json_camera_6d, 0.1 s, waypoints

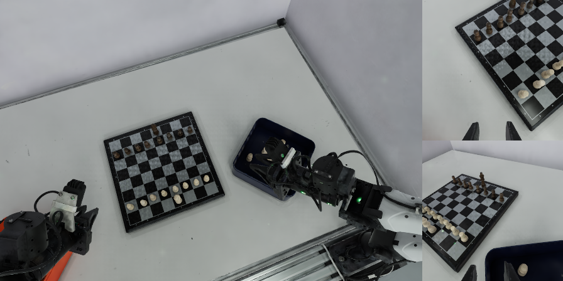R 114 56 661, -79 -29 55, 55 -72 42, 26. L -285 166 626, 16 -31 94, 97 25 -8, 24. Camera 771, 0 -39 -92
{"right": {"position": [0.114, 0.056, 0.661], "rotation": [-0.276, -0.630, -0.726, 0.554, -0.722, 0.415], "gripper": 0.026}, "left": {"position": [-0.285, 0.166, 0.626], "rotation": [0.209, -0.918, -0.338, 0.965, 0.249, -0.080], "gripper": 0.024}}

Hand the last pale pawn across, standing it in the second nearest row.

{"right": {"position": [0.114, 0.055, 0.659], "rotation": [-0.273, -0.629, -0.728, 0.557, -0.720, 0.414], "gripper": 0.026}, "left": {"position": [-0.305, 0.190, 0.618], "rotation": [0.224, -0.927, -0.301, 0.955, 0.270, -0.121], "gripper": 0.025}}
